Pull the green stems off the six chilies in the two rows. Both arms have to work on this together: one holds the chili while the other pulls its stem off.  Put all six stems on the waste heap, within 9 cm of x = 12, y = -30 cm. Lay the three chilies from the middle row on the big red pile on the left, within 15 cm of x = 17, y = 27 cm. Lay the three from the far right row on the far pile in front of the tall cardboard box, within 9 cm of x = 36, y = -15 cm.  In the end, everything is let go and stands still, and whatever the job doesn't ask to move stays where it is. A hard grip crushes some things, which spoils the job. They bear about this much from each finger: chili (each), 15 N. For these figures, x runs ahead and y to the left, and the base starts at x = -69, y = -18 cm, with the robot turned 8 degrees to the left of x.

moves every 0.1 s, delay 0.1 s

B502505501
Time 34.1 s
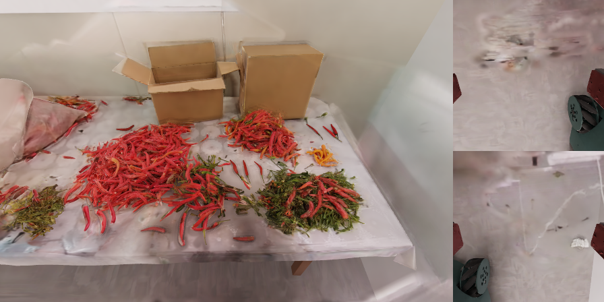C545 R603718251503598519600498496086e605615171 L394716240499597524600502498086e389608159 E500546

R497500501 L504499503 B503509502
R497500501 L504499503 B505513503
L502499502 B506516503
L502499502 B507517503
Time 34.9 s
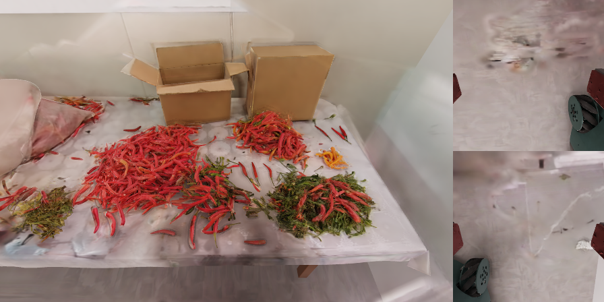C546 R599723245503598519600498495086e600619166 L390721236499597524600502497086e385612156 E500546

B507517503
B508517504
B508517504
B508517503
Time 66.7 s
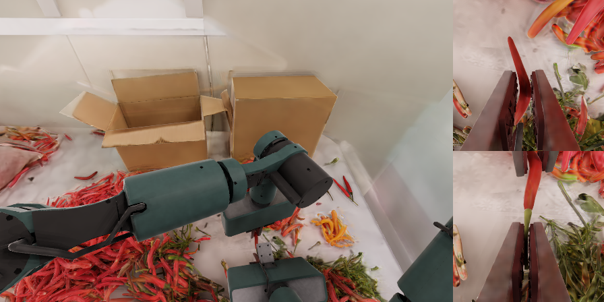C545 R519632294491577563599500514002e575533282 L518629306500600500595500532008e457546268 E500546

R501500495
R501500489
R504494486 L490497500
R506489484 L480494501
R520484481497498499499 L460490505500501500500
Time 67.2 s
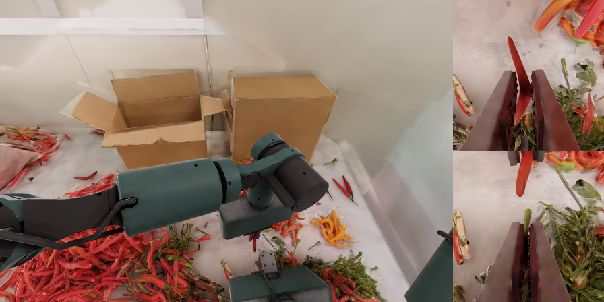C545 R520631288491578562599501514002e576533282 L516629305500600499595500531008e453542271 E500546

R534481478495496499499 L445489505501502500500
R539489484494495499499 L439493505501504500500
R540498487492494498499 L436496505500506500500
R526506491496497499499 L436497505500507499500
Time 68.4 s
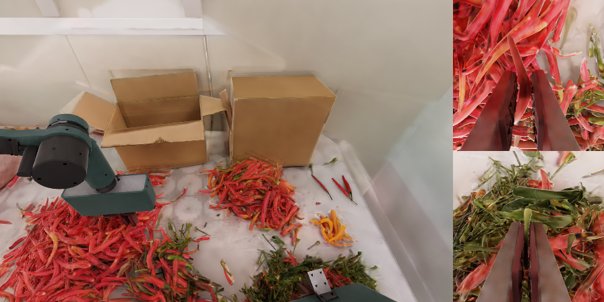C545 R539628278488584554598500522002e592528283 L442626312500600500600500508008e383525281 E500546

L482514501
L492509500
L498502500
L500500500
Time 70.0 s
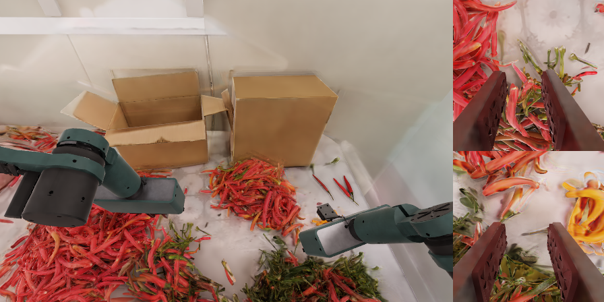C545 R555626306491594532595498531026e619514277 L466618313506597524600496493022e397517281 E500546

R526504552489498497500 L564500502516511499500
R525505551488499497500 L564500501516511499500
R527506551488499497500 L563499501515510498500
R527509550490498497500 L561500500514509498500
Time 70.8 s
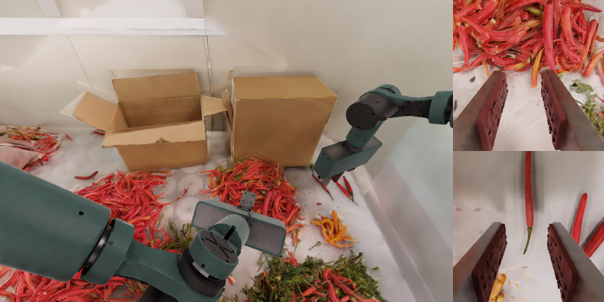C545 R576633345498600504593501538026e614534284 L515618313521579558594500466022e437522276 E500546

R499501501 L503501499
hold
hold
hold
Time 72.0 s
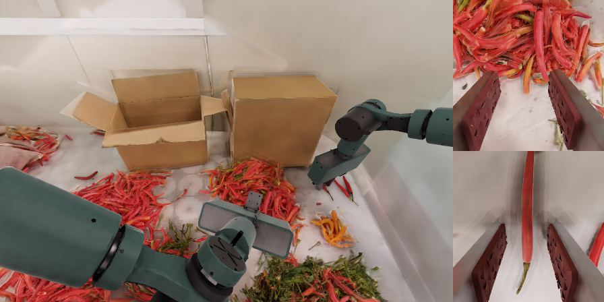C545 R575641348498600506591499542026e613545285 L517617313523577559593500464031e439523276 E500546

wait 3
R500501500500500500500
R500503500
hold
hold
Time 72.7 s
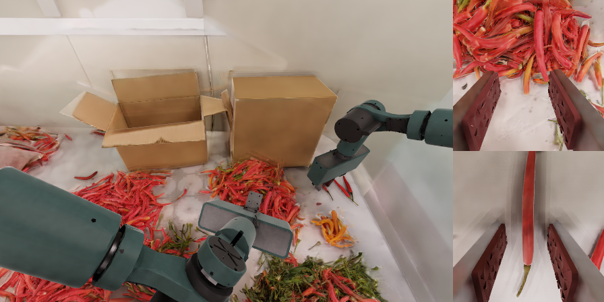C545 R575642348498600506591499542026e613545285 L517617313523577559593500464031e439523276 E500546

hold
hold
R500500500500500500481
R500500500500500500481
R500501500500500500493
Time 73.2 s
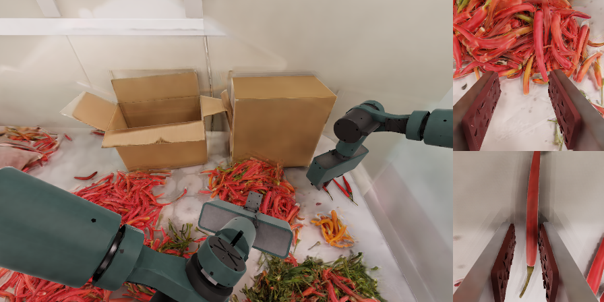C545 R574642349497600506590500543011e612545285 L517617313523577559593500465031e439523276 E500546

R504501500
R502498500 L506501498
L511502497500499500500
R500491500500502500508 L524504495500497500500
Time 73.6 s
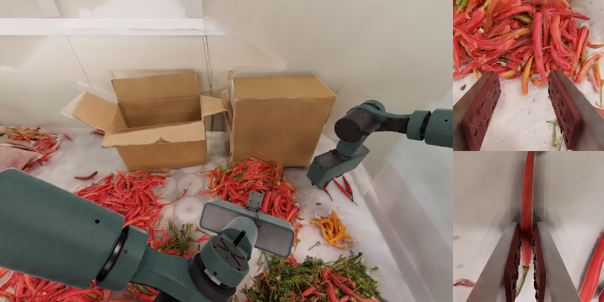C545 R575641349497600506591500542007e613545285 L518617313522577559594500465031e441524275 E500546

R500482500499504500500 L536505491499497500500
R491473489499509500500 L543507487499497500500
R482467477498515500500e495459496 L546507487500496500500
R472477464497517500500e489456495 L544507487500496500500
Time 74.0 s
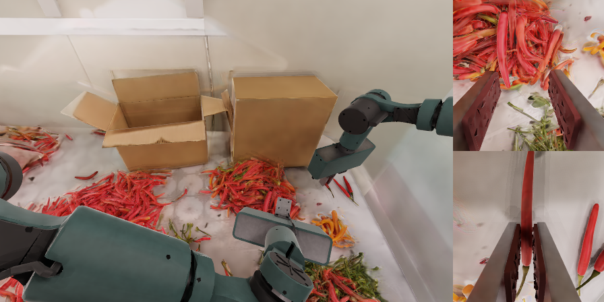C545 R573633345498600505595500531007e613538285 L533619310519577560595500470031e454530268 E500546

R467491455497518499500 L542506488500497500500
R464493454498517499500 L529506490
R465493456498517500500 L518505492499499500500
R475495468498512500500 L510510503
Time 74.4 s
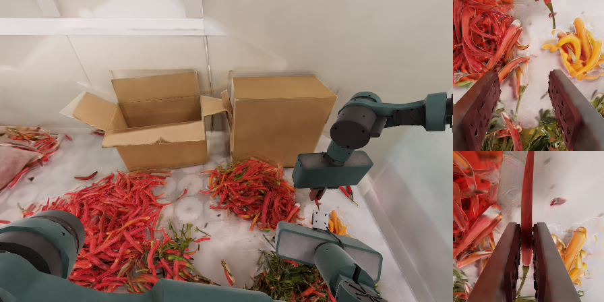C545 R558627328500600501600500503007e608525283 L548621305517578561596499474031e467541258 E500546

R485497480499507500500e486485496 L505517511
R493499491500504500500e490489497 L503518511e503526497
R498499498 L503516509e503525496
L501510504
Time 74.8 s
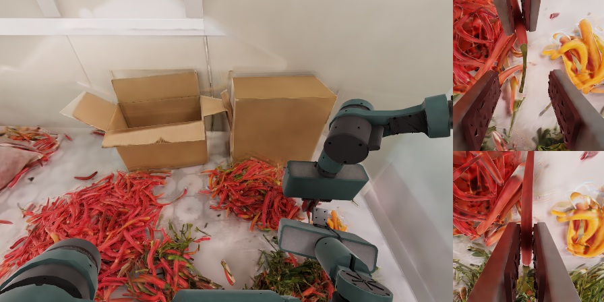C545 R552626320500600500600500493007e604519281 L550627309516578561597500475031e469548255 E500546

L500504500
hold
hold
L501499502500500500469
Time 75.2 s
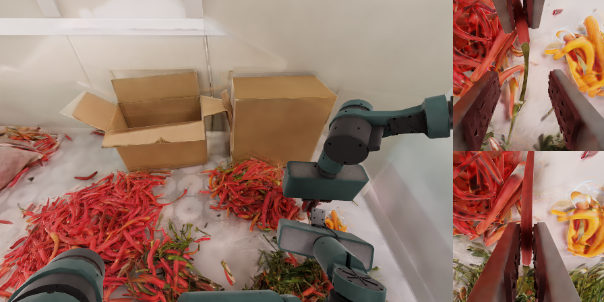C545 R552626320500600500600500493007e603519281 L550629310516578560597500475031e470551255 E500546

L502498503500500500469
L501499502500500500483
hold
hold
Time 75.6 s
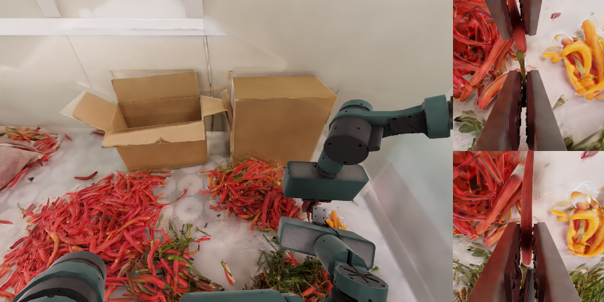C545 R552626320500600500600500493007e603519281 L551628311516578561597500475002e470551254 E500546

hold
L498500494
L497500489
R493496504 L496497486
R486491507 L495494482
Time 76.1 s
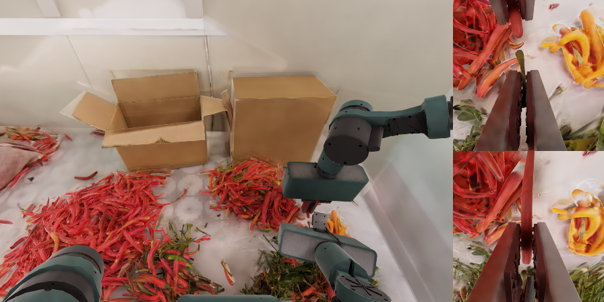C545 R551626320500600500600500493007e602519282 L550628307516578560597500474002e469549255 E500546

R469486514 L494492469499506501499
R456483520501500500500 L494491459498512501499
R446488522504499500500e443508496 L495492453497519502499e477481521
R445495524507499499500e439511492 L496495450495524503499e475488522
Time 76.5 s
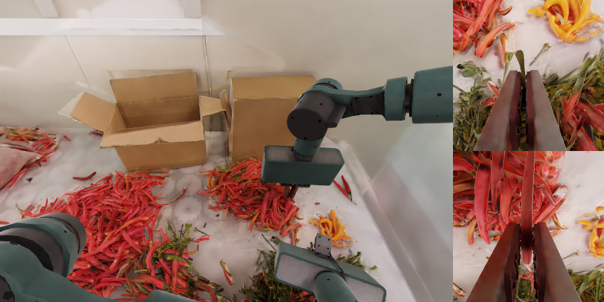C545 R538620328500600502600500493007e590522282 L547626292522580556593500462002e464540260 E500546

R451500520506500499500 L496499456495521502499
R461504515504500500500 L497502466496516501499
R472510509 L498507477498509501499
R483515505 L498510486
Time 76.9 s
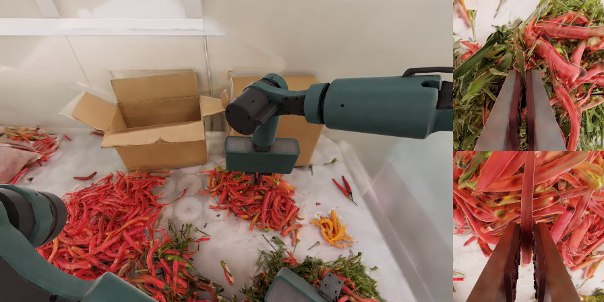C545 R519620336501600510600500493007e568529279 L546626275534584543579500438002e458537266 E500546

R492509502 L499507493
R497502499e493500496 L500502498
hold
hold
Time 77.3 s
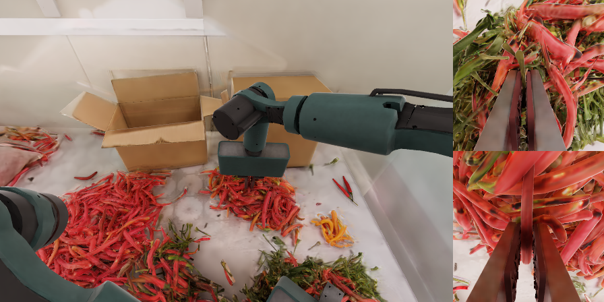C545 R516624337501600509600500493007e562533277 L545628272534584542578500437002e458537266 E500546

hold
hold
hold
hold
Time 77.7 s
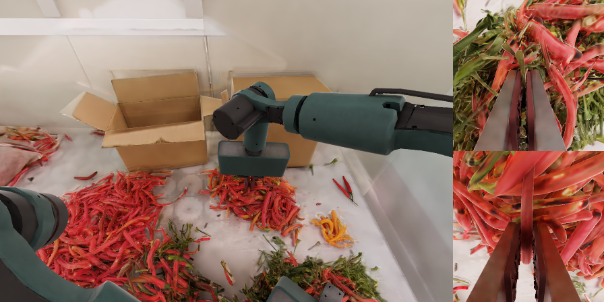C545 R516624337501600509600500493007e562533277 L545628272534584542578500437002e458537266 E500546

R500500500500500500520 L500500500500500500514
R500500500500500500520 L500500500500500500511
R504492501500500500508 L500497501
R508484501 L500495502
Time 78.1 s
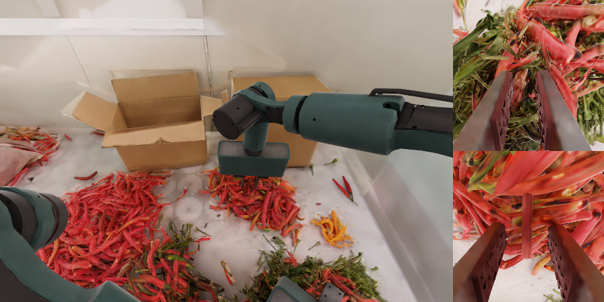C545 R517623337501600509600500493026e564532278 L545628272534584542578500437013e458537266 E500546

R530489504 L500489503
R549498506 L500484504
R560504508499500500500 L501481511500499500500
R561508507 L501480517500498499500
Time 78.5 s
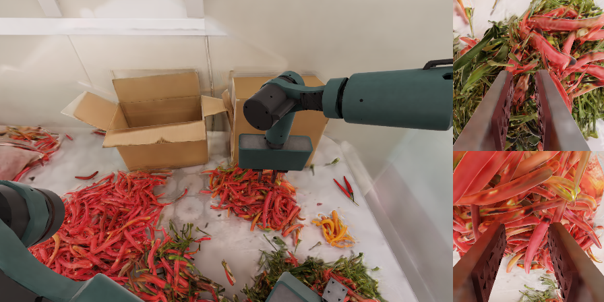C545 R531620339501600509600500494026e576525280 L545623273534584542578500437013e457535267 E500546

R562509507e544490505 L500487525502493498500
R562509507499501500500e542494503 L500494530503489498500
R559508507 L500498531503489499500
R561509507498501500500 L500500531503490499500
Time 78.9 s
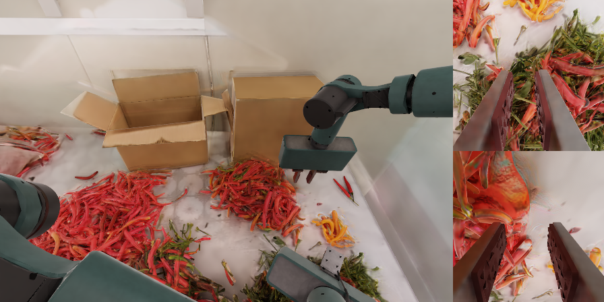C545 R556624341500600508600500494026e596522282 L546617285531582548584500446013e456534267 E500546

R561510506 L500501530503490498500
R561509507 L500500529503490498500
R558512506499500500500 L500500524502492499500
R556515505 L500501519501494499500
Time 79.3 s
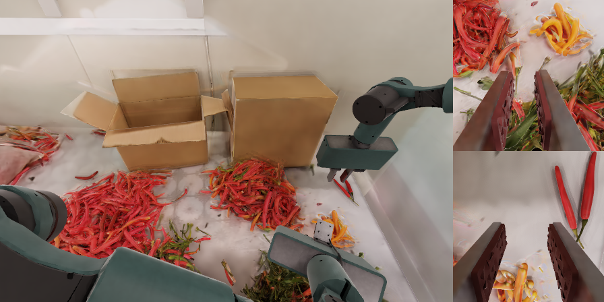C545 R582627344500600507600500494026e612523282 L546617298526579556591499459013e459536265 E500546

R536518503 L500501512501496499500
R518518501 L500501506
R507510500 L500500503
R502503500e504506501
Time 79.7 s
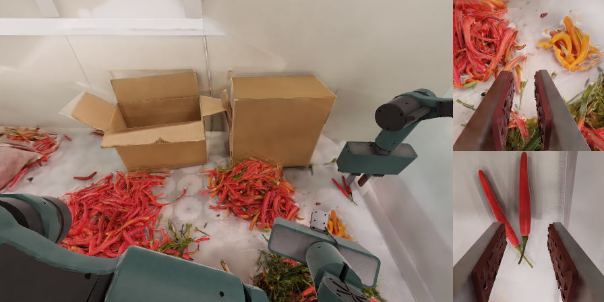C545 R595634345500600506600500494026e619527281 L546617303523578558593499464013e460538265 E500546

Re503504500
hold
hold
hold
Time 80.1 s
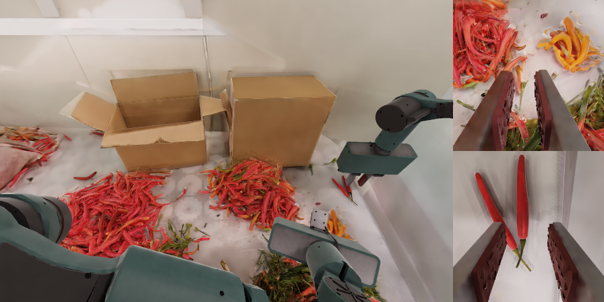C545 R595634345500600507600500494026e620528281 L546617303523578558593499464013e460538265 E500546

hold
hold
R499504506499499500493 L500500500500500500519
R498508512498498500493 L500500500500499500519
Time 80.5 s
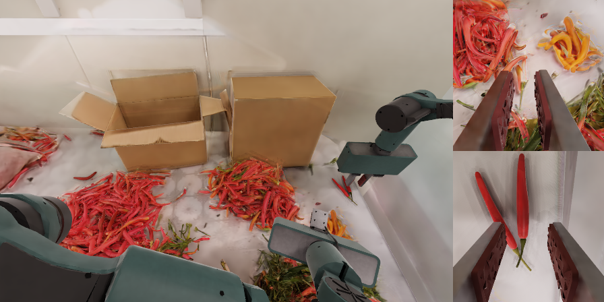C545 R595634345500600506600500494025e620529281 L546617303523578558593499464019e460538265 E500546

R498512510499498501500 L500500500500500500508
R498515506
R499514503
R499512501
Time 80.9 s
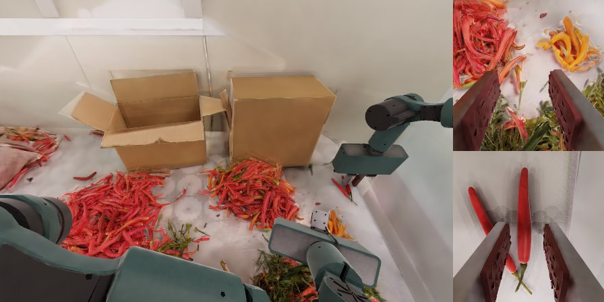C545 R595639349499600504600501497021e616535283 L546617303523578558593499464032e460538265 E500546

R500506500
R500502499
hold
hold
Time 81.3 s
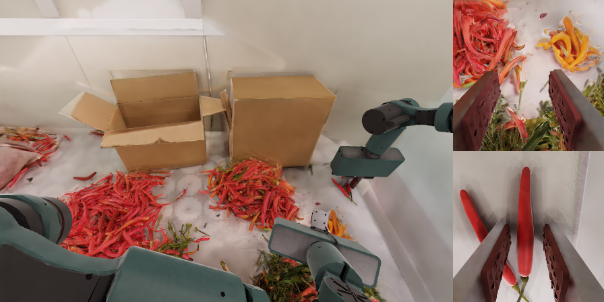C545 R594641349499600505600501497021e616537284 L546617303523578558593499464032e460538265 E500546

hold
R500501501500499500486
R500501500500500500486
hold
hold
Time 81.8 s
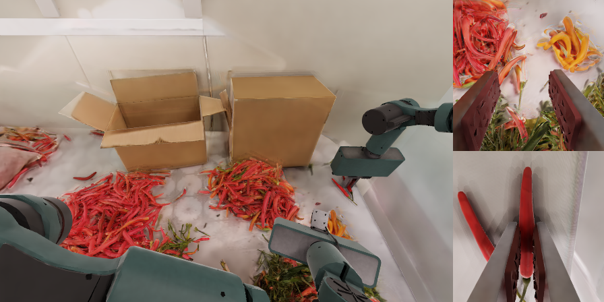C545 R595642349499600505600501497006e616537284 L546617303523578558593499464032e460538265 E500546

L500501500
L501501499500499500500
R500491500 L502502499
R500481500 L502503499500498500500
R487473491499501500500 L502504499500497500500
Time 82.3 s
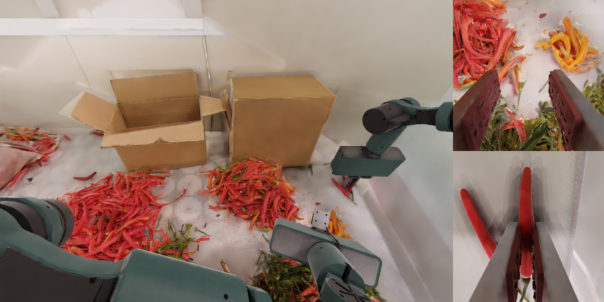C545 R595640349500600505600501497005e616535283 L547618303523578559594499465032e461539264 E500546

R474468482 L503505499500497500500
R461479474499501500500 L504506499500497500500
R453491468498501499500 L504506498500497500500
R449495465 L503505498
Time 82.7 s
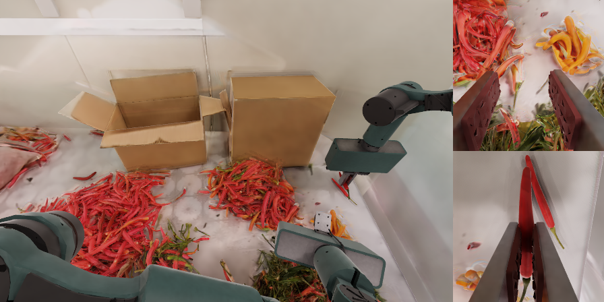C545 R582629341500600503600500494005e614524282 L548620303520578560595499469032e464541261 E500546

R449496464499501500500 L502504499500498500500
R451495467499501500500 L502503499
R452495467498501500500 L501502499
R464497475 L502509506
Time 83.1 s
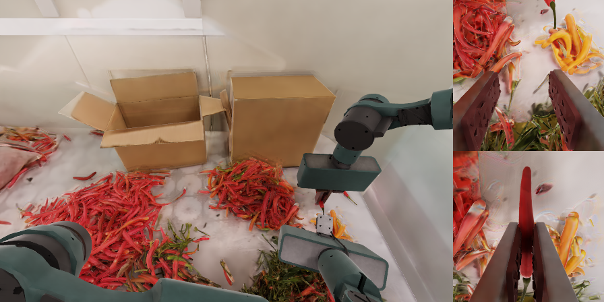C545 R560628326500600500600500492005e605518281 L549621302519578560596499471032e466543259 E500546

R477498484 L503517513
R490499493 L503518512
R497500498 L503516510e504521494
L502509504e503515496
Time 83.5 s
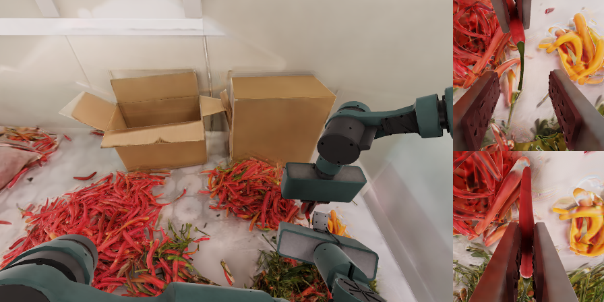C545 R552627320500600499600500492005e599516281 L550627307518577561596499472032e467548258 E500546

L501503499
hold
hold
hold
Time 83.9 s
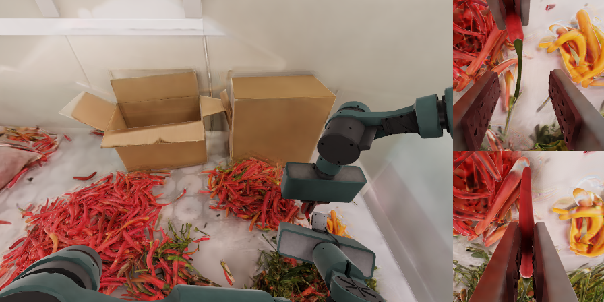C545 R552627320500600499600500492005e599516281 L550628308518578560596499472032e467551257 E500546

hold
L499500503500498501468
L499499506500497501468
L500499503500498500482
hold
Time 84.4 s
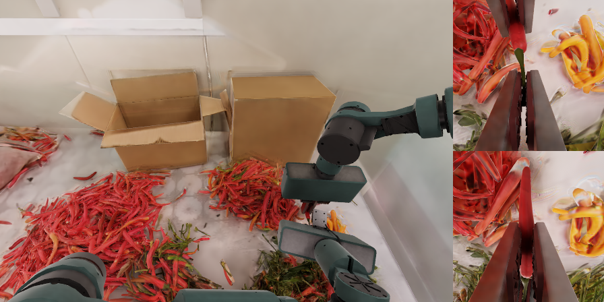C545 R552627320500600499600500492005e599516280 L550628309516578561597500474002e468552256 E500546

hold
hold
L498500493
L497500487
R494495503 L495495478
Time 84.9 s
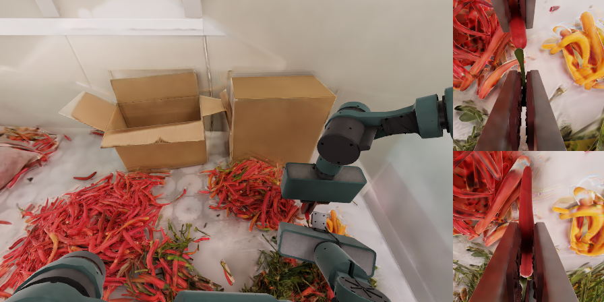C545 R551627319500600499600500492005e598516280 L550628307516578561597500475002e468551257 E500546

R489491506 L493491470
R475485513 L491491458497513502499
R463480518 L490493447494526503499
R454486521504500500500 L489494451494527502499e467485529
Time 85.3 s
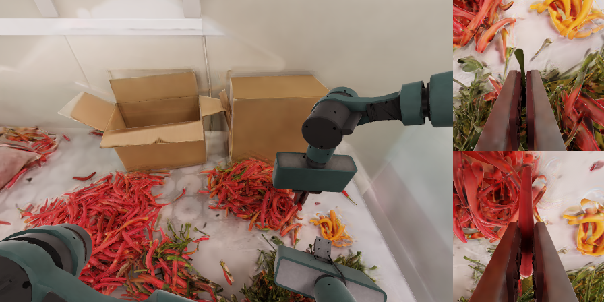C545 R544622325500600500600500492005e592517281 L546626290522580555593501462002e463544262 E500546

R451493523508500499500 L490497456495526502499e471494523
R458500519507499499500 L492506469497514501499
R468505514505500500500 L495511484
R478510509 L498508491
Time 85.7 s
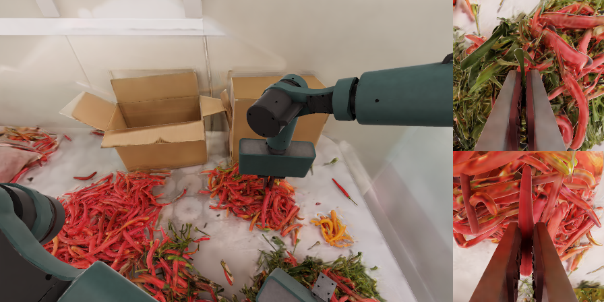C545 R526619334501600509600500492005e576523280 L542626274534584543578500438002e454540270 E500546

R486513505 L499503497
R494508502
R498503499
R500500500
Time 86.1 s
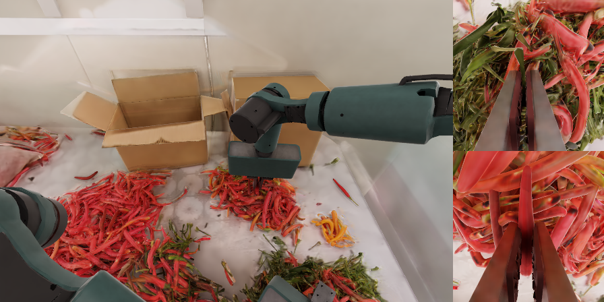C545 R522623336501599510600500491005e570528279 L542628272534584542578500437002e455541269 E500546

hold
R499500500500499500521 L500500500500500500514
R499500500500499500521 L500499500500500500511
R505491500500500500509 L500496501
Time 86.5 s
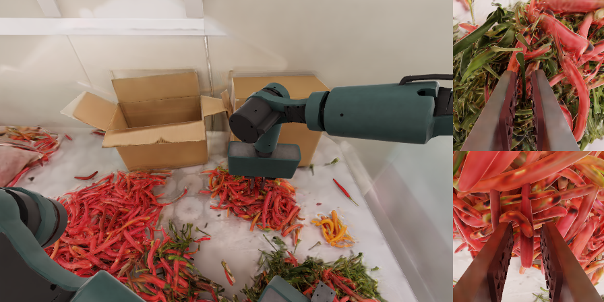C545 R522623336501599510600500492021e570528279 L542628272534584542578500437011e455540269 E500546

R510483500 L501493502
R531491503499495500500 L501485504
R552501505499490500500 L500478506
R563507508499489500500 L500479518501496500500
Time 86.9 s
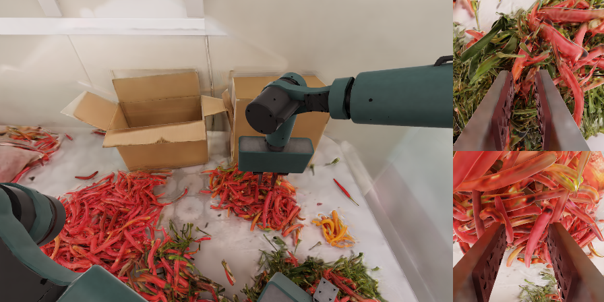C545 R531619336500600509600500497026e579523280 L542624273534584542578500437013e454539270 E500546

R562509507499489500500 L501483529502493499500
R563511506499489500500 L501491534503491498500
R564511507498490500500 L500498536503489498500
R563511506498489500500 L500499538503489499500
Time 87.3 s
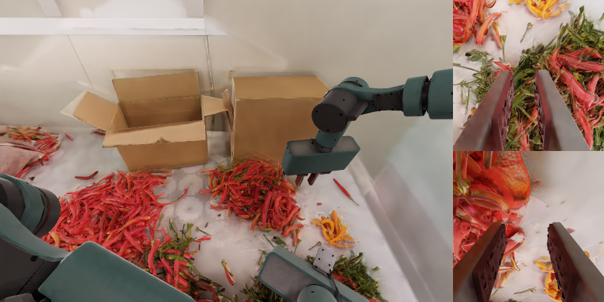C545 R557623338499600507599500515026e601521282 L543617286531582549584500446013e453537270 E500546

R563511506499489500500 L501500536503489499500
R561514505499490500500 L501500531503491498500
R559516505499491499500 L501500525502493498500
R539518503499495500500 L501500517501495499500
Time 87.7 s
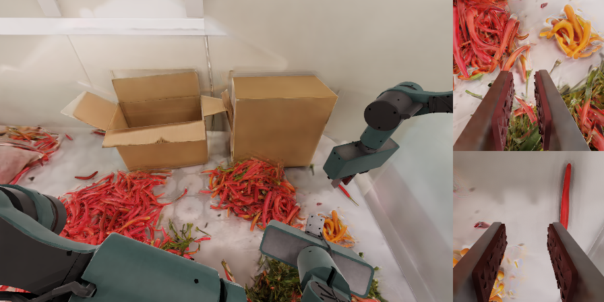C545 R583628341498600505595500531026e618524281 L543617301525579557592500460013e456539269 E500546

R520519502e515519500 L501501510501497500500
R507511501e508513501 L500501504
R502504500
hold
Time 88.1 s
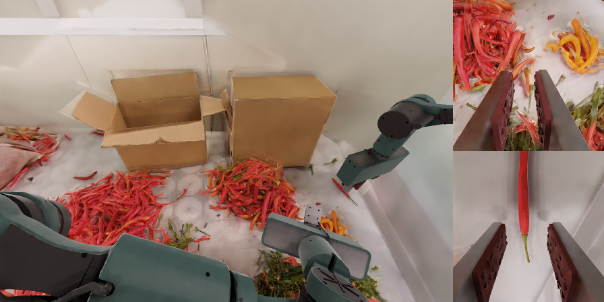C545 R591635341498600505594501534026e624530280 L544617305523578558593500464013e457540268 E500546

hold
hold
R497504503500499499500 L500500500500500500519
R495508507500498499500 L500499500500500500519
R495512505 L500499500500500500508
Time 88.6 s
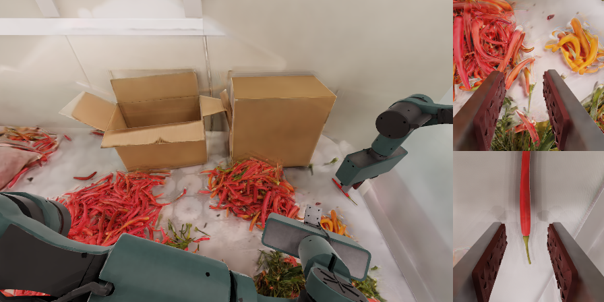C545 R591635342498600505594500535026e623531281 L544617305523578558593500464028e457540268 E500546

R497514503500499500500
R499512501
R500511500
R500506500
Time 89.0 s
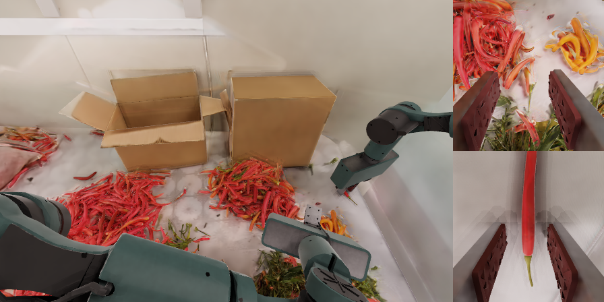C545 R590640343498600504593500536026e622536282 L544617305523578558593500464032e457540268 E500546

hold
hold
hold
R500501500
R500503500
R500502500
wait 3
R500500501500499500482
